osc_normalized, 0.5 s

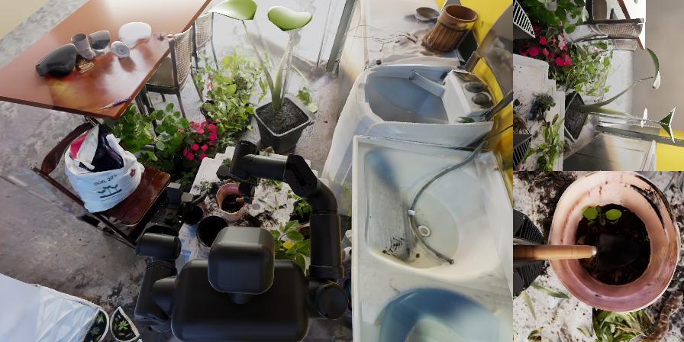R 457 -15 151, -2 -7 -100, 95 -31 1, 15. L 476 221 258, 94 -16 -29, -17 -99 0, 94. Camera -151 -20 1257, 57 -2 -82, 1 -100 3

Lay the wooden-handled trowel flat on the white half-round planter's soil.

[-0.126, -0.087, 0.315, 0.290, -0.122, -0.194, 1.00, 0.000, 0.000, 0.000, 0.000, 0.000, 0.000, -1.00]
